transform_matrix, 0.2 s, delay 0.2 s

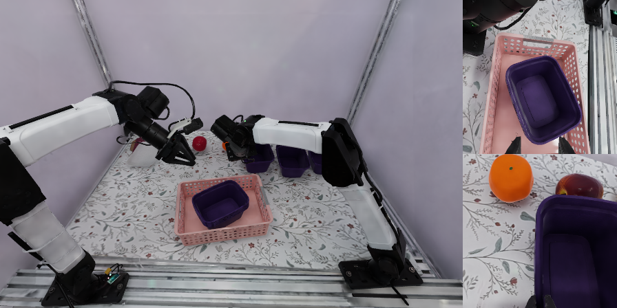R 409 -50 126, 67 -11 -73, 5 -98 20, 5. L 244 114 241, -10 -71 -69, -97 -7 22, 28. Camera -225 11 638, 78 -3 -63, -5 -100 -2
right matrix: 0.742 0.051 0.669 0.409 0.169 -0.979 -0.113 -0.050 0.649 0.197 -0.735 0.126; gripper: 0.005
left matrix: 0.206 -0.973 -0.101 0.244 -0.697 -0.073 -0.714 0.114 0.687 0.218 -0.693 0.241; gripper: 0.028

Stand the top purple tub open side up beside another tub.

right matrix: 0.735 -0.067 0.675 0.421 0.100 -0.973 -0.206 -0.065 0.671 0.219 -0.709 0.103; gripper: 0.000
left matrix: 0.204 -0.974 -0.099 0.245 -0.695 -0.073 -0.715 0.113 0.689 0.215 -0.692 0.241
